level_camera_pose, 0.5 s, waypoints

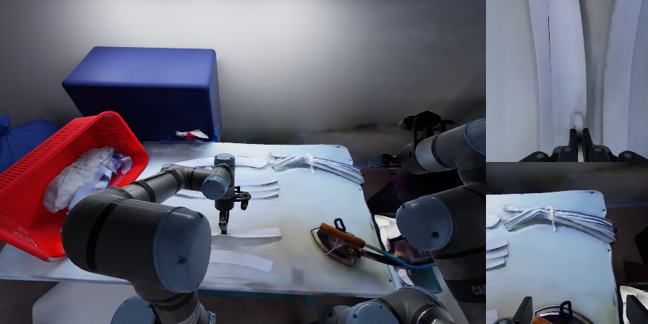R 418 529 410, 2 88 48, 100 0 -4, 88. L -67 908 370, -3 87 -48, -5 -49 -87, 8. Camera 953, 1 78 62, 100 -1 0
R605632352502588548600500496088 L483727343497587452495451413008

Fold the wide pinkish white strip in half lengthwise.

L482726346498568427499427432000
